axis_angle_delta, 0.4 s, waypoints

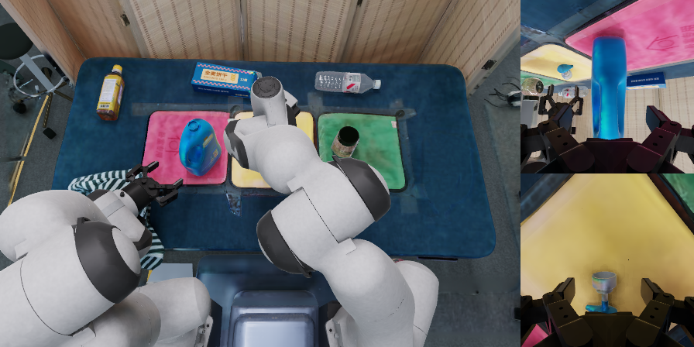R 550 2 68, 11 -7 -99, -65 -76 -2, 75. L 387 299 153, 75 -51 -42, 56 83 0, 85. Camera -38 15 1141, 40 2 -92, 3 -100 -1

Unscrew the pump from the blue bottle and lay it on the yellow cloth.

right position: -2.6 -1.2 7.7; rotation: 0.36 0.90 -0.24 1.6; gripper: 7.5
left position: 0.0 0.0 0.0; gripper: 8.5
